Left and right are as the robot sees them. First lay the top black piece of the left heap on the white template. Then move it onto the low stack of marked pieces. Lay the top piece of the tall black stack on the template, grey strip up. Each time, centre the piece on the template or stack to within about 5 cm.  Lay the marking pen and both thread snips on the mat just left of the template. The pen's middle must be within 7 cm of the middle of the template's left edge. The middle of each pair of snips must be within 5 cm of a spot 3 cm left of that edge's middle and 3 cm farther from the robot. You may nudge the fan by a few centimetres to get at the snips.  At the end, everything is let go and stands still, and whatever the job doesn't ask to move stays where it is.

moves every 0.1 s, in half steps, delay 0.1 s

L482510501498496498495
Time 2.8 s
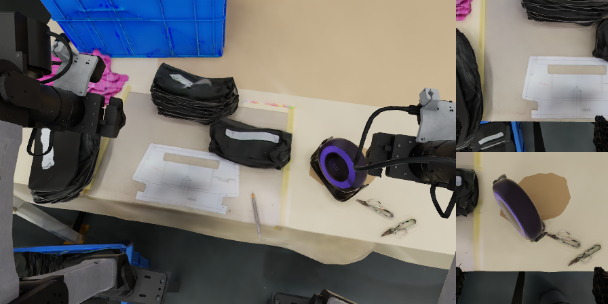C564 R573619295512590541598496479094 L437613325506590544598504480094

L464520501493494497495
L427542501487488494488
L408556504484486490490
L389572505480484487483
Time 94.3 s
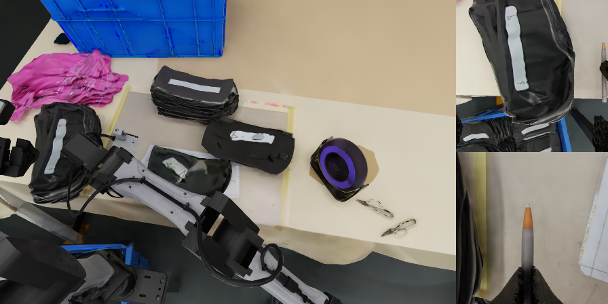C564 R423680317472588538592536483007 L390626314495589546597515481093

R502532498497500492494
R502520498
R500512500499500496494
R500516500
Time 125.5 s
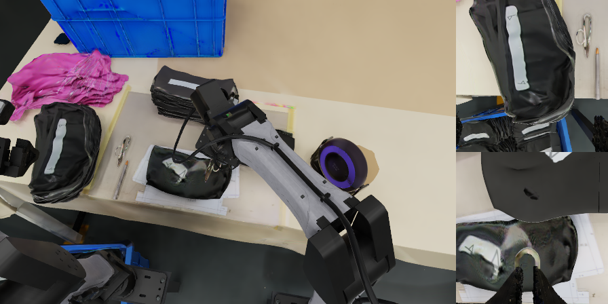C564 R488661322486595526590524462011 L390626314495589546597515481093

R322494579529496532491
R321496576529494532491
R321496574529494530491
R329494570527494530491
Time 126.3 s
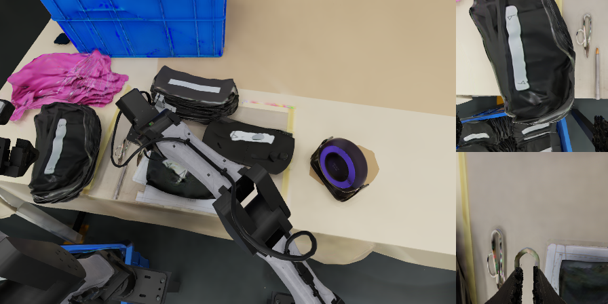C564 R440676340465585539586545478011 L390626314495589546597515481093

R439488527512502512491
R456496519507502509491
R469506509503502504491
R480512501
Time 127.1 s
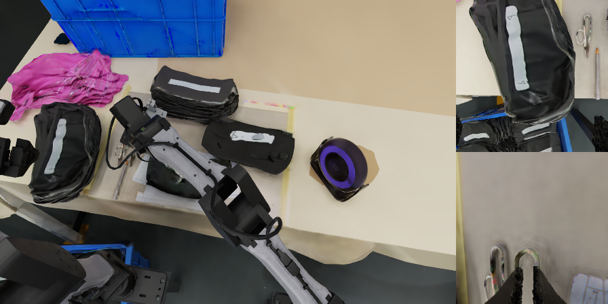C564 R433685343464585539586546479011 L390626314495589546597515481093

R485506496500502502491
R485506496
R483504496
R483494496
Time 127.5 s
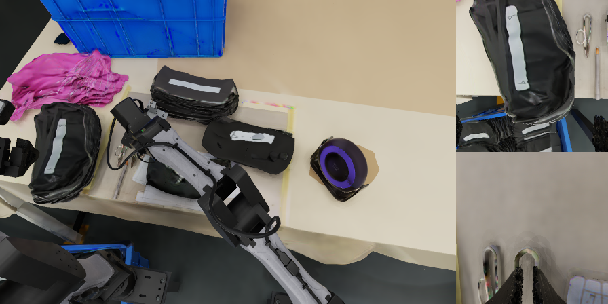C564 R434687343465585538586545479011 L390626314495589546597515481093

R482486499
R482482499
R482482499
R484482500
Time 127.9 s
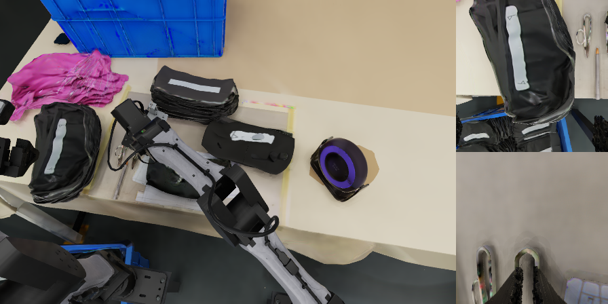C564 R433688343465586538587545478011 L390626314495589546597515481093

R488484502
R494490503
R499496504
R501498504
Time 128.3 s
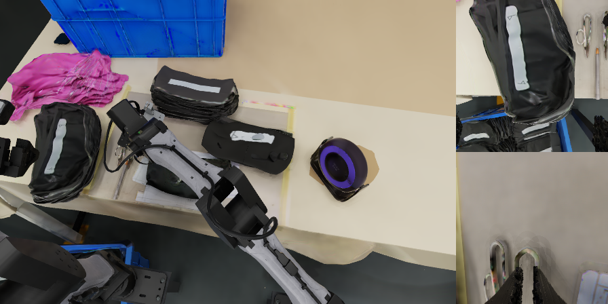C564 R431687342464585539586547479011 L390626314495589546597515481093

R501496504
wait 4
R500498502500500500514
R500498502500500500513
R500500502500500500510
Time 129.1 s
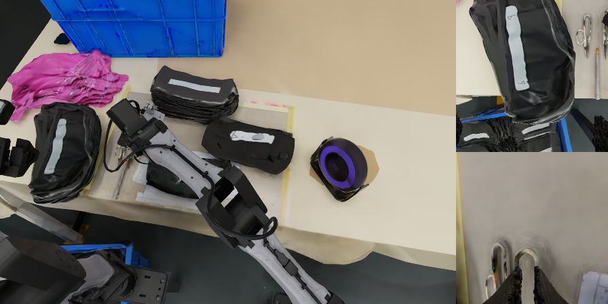C564 R431686343464584540586547479017 L390626314495589546597515481093

R504506499
R504508499
R504508497
R502484498502500500500
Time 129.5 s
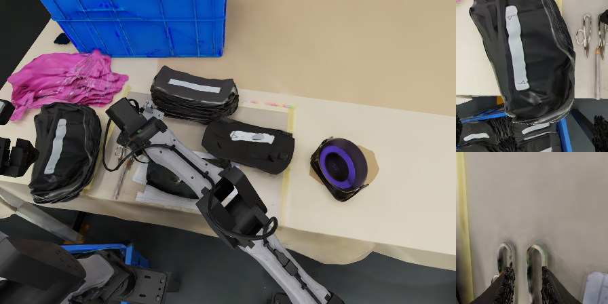C564 R431685343463584540585548479022 L390626314495589546597515481093

R500456500505500503500
R500432502509500507500
R500408502512500510500
R504394499514500514500
R508380499515500516500
R521366493514500510508
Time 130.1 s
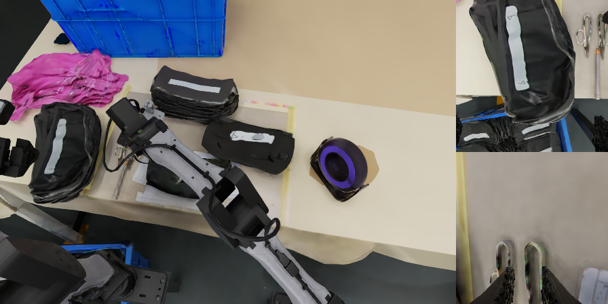C564 R432684342463584540585547479022 L390626314495589546597515481093

R531362489511498504508
R547376479508498499511
R564398468503498491507
R590408456500498484515
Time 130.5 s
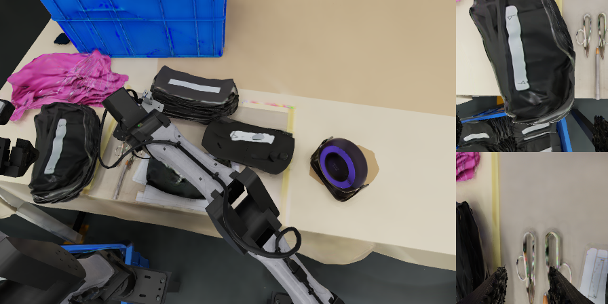C564 R434670341461582543584550480035 L390626314495589546597515481093

R606406452497496478511
R629394440496496474520
R643382432496494472515
R656382420493494469523
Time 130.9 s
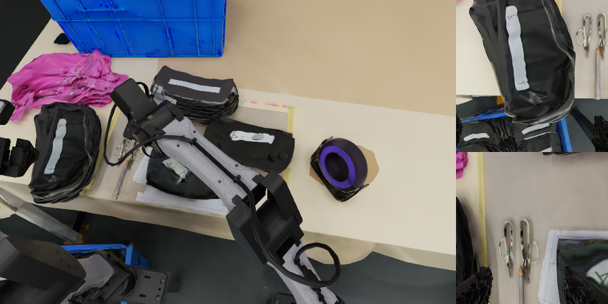C564 R448660334469586540589541479058 L390626314495589546597515481093

R661386415491492465516
R655402414491492465520
R651418413486492464512
R626438422487492468511
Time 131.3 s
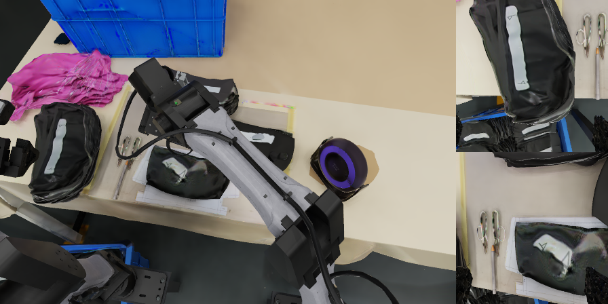C564 R468643326479590538593530480086 L390626314495589546597515481093

R603450432490494473506
R569460451493494483500
R545462465499494490500
R533462475501496496500
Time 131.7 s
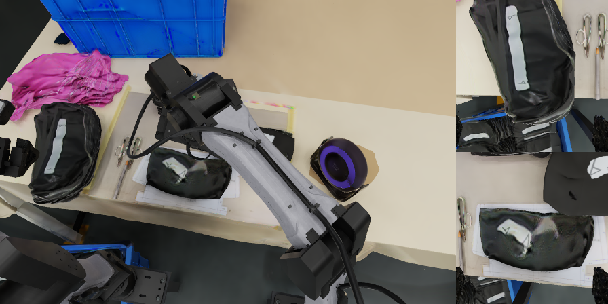C564 R480640319490594531596517480094 L390626314495589546597515481093

R527460480
R526460482
R524458484506498501500
R520462487506498501500
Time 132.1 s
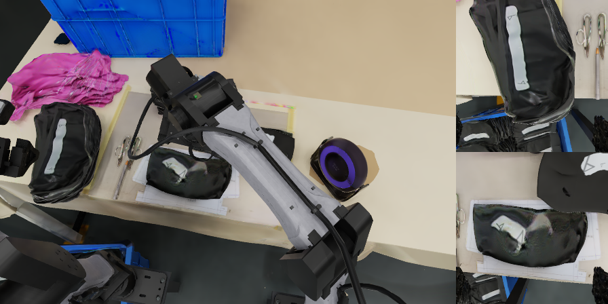C564 R481639318491595531597515481094 L390626314495589546597515481093

R513476490
R505494495
R500508500
R498510500
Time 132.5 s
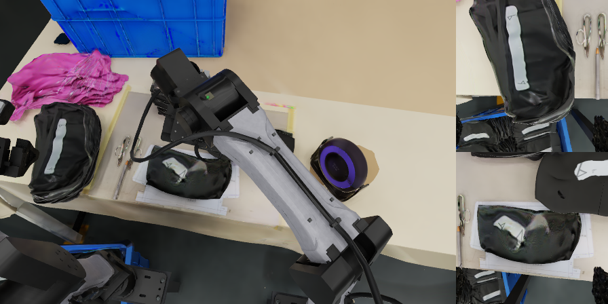C564 R484634316490594533597517482094 L390626314495589546597515481093

R498510502
R498510502
R498508502
R498508502
R498508502
R498508502
R498508502
R498508502
R498508502
R498508502
R498508502
R498508502
R498508502
R496506503
R498502502
R498500500
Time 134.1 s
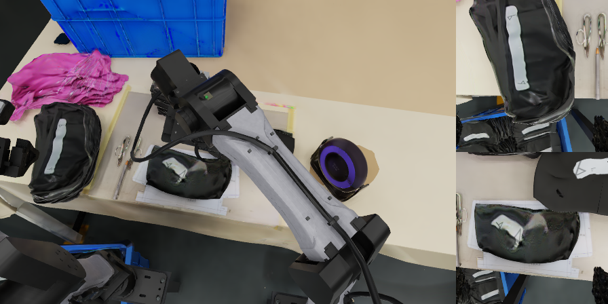C564 R484635316491594532597516482094 L390626314495589546597515481093

hold
hold
R498496500
R498496500
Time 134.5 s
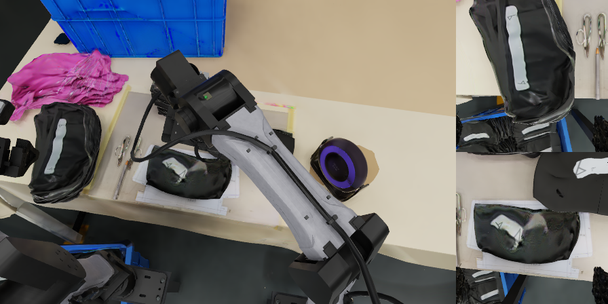C564 R484635316491594532597516482094 L390626314495589546597515481093

R498496500
R498496500
hold
hold
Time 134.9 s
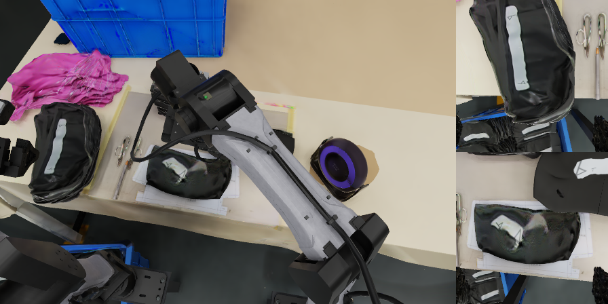C564 R484635316491594533597516482094 L390626314495589546597515481093

hold
hold
hold
hold
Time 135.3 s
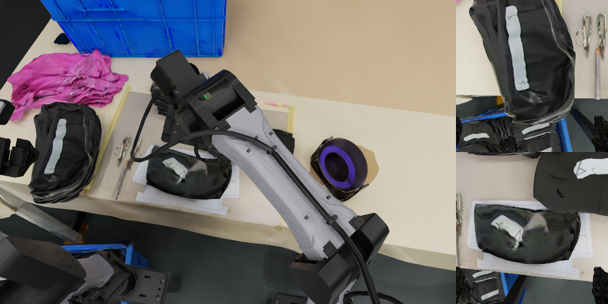C564 R484635316491594533597516482094 L390626314495589546597515481093

hold
hold
hold
hold
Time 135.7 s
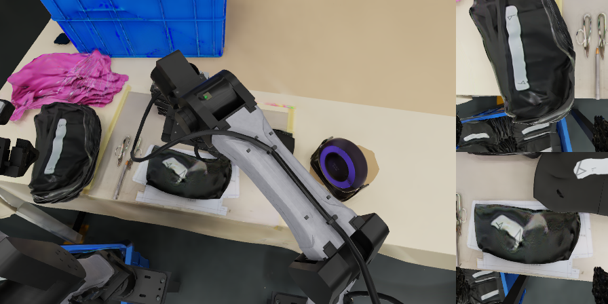C564 R484635316491594533597516482094 L390626314495589546597515481093

done
